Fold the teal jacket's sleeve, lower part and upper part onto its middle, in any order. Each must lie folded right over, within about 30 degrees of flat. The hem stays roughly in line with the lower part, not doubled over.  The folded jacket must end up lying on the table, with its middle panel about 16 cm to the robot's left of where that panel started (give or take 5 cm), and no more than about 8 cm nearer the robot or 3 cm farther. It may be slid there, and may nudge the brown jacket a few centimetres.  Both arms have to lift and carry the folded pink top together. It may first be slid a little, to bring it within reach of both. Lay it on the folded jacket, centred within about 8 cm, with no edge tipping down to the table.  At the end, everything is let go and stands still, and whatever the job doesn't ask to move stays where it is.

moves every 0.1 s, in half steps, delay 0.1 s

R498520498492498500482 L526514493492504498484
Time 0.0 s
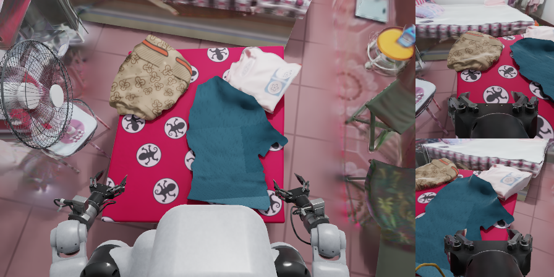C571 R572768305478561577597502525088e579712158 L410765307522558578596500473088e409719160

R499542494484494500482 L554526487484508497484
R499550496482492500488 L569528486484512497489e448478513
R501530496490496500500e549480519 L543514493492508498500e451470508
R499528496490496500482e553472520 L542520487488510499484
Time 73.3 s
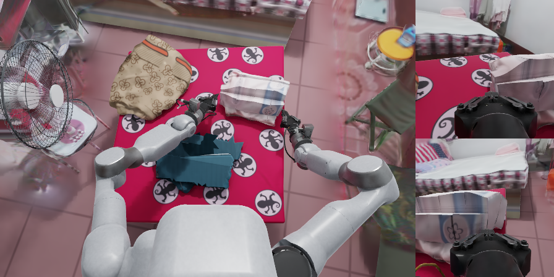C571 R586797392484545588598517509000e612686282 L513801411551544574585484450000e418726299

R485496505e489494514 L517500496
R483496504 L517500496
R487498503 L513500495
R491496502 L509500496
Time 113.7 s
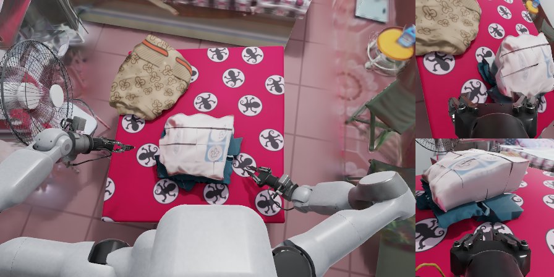C571 R542803321433554550560501580025e622680265 L418767335552582524582459461088e356658244

R535434481492488488523e545448379
R525430487492488488534e540470355
R525426491494490490524
R522424493496490491534
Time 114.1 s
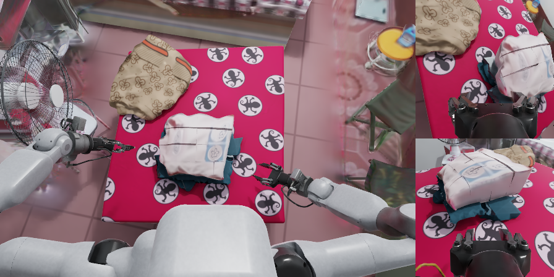C571 R549790316434564539551501586064e629674239 L418767335552582524582459461088e356658244

R524426493496492491523
R510450508501498496514
R503478513
R501502496
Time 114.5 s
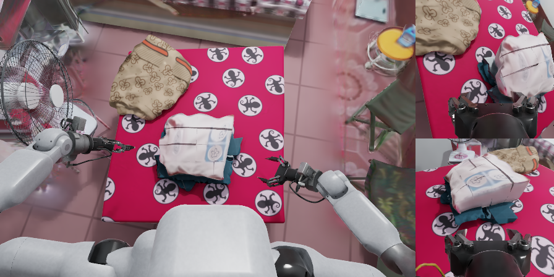C571 R552780315435567535548500588087e629683216 L418767335552582524582459461088e356658244

R503504497
R503506497
R503506497
R502504498
R502504498
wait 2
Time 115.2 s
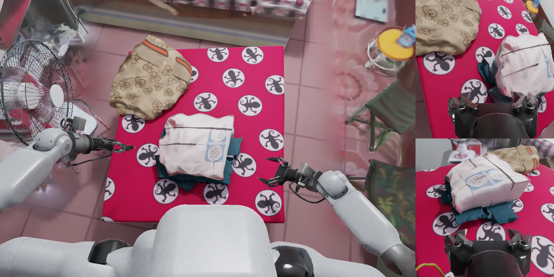C571 R552780315435567535548500588087e629684215 L418767335552582524582459461088e356658244

hold
hold
hold
hold
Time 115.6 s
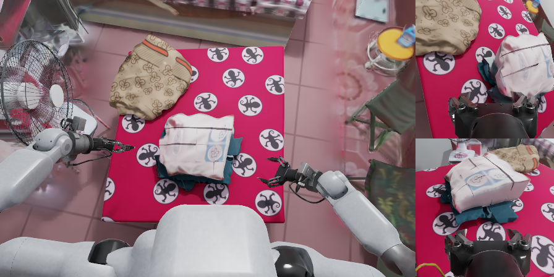C571 R552781315435567535548500588087e629684215 L418767335552582524582459461088e356658244

hold
hold
hold
hold
